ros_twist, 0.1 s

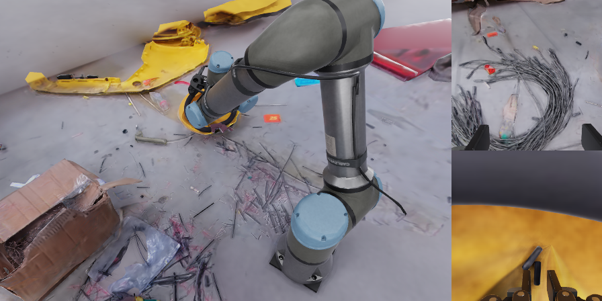R 540 -693 51, 34 -18 -92, 21 -94 26, 19. L 378 433 435, 52 0 -86, -2 -100 -2, 87. Camera -16 7 795, 39 -56 -73, -83 -56 -1

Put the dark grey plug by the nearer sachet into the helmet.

right_twist: {linear: {x: -0.087, y: 0.040, z: 0.215}, angular: {x: 0.00, y: 0.00, z: 0.00}}
right_gripper: {position: 0.019}
left_twist: {linear: {x: 0.000, y: 0.000, z: 0.000}, angular: {x: 0.00, y: 0.00, z: 0.00}}
left_gripper: {position: 0.087}
